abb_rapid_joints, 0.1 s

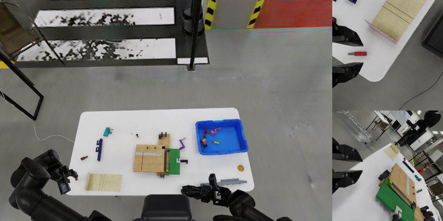R joints 11 -65 39 -110 -58 1 33, 229 -103 69, 19 91 -37, 71 -39 -58, 20. L joints 49 123 -10 -77 -27 -34 -3, 291 576 73, -1 0 -100, -55 83 0, 38. Camera 55 -30 1339, 49 2 -87, 1 -100 -2
T_ROB_R: MoveAbsJ [10.6,-65.3,39.0,-109.5,-58.3,0.6,33.3], vmax, fine, tool0;
T_ROB_R: g_MoveTo 20.0;
T_ROB_L: MoveAbsJ [49.5,122.8,-10.4,-76.9,-26.6,-34.0,-3.3], vmax, fine, tool0;
T_ROB_L: g_MoveTo 38.3;

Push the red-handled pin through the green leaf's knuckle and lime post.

T_ROB_R: g_MoveTo 20.5;
T_ROB_L: MoveAbsJ [50.0,122.7,-10.0,-76.8,-26.6,-33.7,-3.2], vmax, fine, tool0;
T_ROB_L: g_MoveTo 39.3;
